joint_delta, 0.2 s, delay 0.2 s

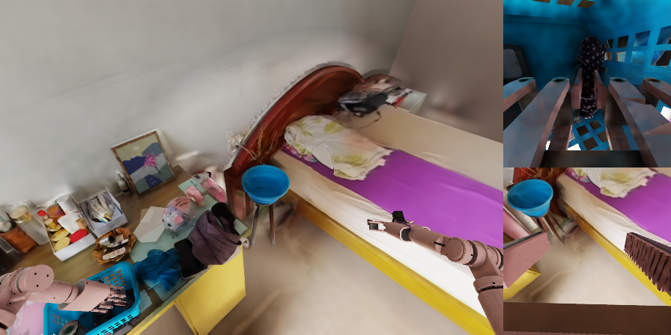R joints -101 83 116 -96 31 45 -15, 577 -459 143, 73 0 -68, 0 -100 0, 81. L joints -74 -96 79 -103 -28 73 -28, 356 411 40, 22 -37 -90, 46 -78 43, 12. Torso joints 270. Base. Camera 58 -1 869, 75 0 -66, -1 -100 -1

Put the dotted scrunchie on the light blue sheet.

L502505497460496536486488
